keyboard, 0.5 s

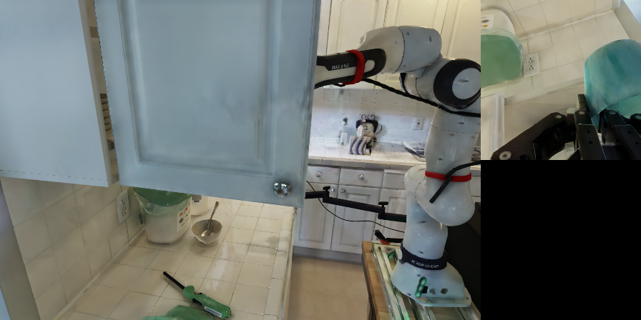R -128 166 792, -63 76 15, -44 -19 -88, 7. Camera 730, 0 33 94, 100 0 0

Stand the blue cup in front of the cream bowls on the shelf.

> a44 f11 w5 e16 x7
